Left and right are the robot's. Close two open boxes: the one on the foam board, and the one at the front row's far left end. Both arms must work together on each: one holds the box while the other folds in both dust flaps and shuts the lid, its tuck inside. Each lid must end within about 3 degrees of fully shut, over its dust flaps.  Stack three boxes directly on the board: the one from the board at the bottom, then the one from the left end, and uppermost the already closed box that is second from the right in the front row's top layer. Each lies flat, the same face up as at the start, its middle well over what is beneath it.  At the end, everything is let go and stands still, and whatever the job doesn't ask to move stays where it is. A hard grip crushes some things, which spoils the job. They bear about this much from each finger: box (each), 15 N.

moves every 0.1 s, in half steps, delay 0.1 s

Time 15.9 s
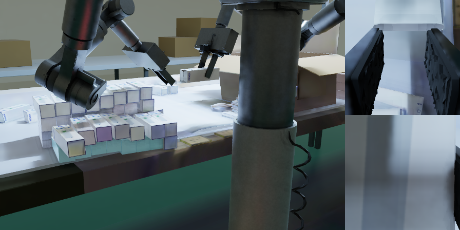C514 R529547579465591476442499581043e619520600 L499550559558570541557501418023e430532461

L505504503
L489510491
L487514491
L492520494
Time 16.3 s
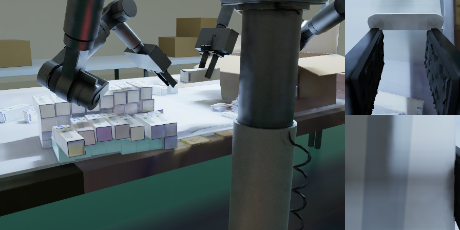C514 R529547580466591476442500582043e619520600 L500552559558571541557501418023e431532462

L505512503
L514504511
L518490513
L520482513
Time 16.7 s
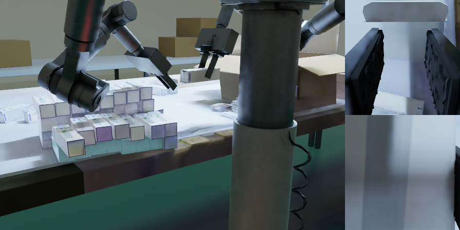C514 R529547580466591476442500582043e619520600 L501554559558570541557500418023e432533461

L518476513
L518474513
L517474514
L518474511
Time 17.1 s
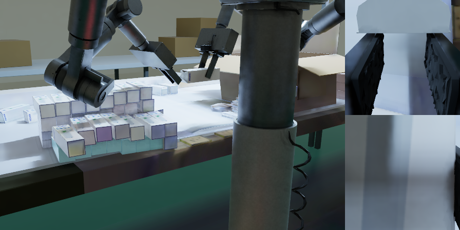C514 R529547580466591476442500582043e619520600 L505549562558570541557500418023e434531466

L518480511
L516486512e522498519
L514490511e523500516
L513492509
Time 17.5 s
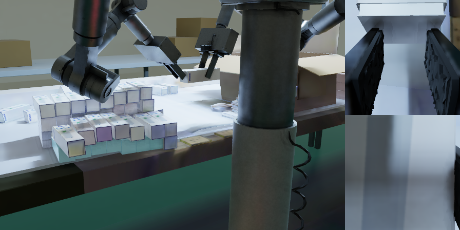C514 R529547580466591476442500582043e619520600 L509545565558570541557501418023e437530470

L507496504
hold
L492482494500504500505
L482464487500506500505
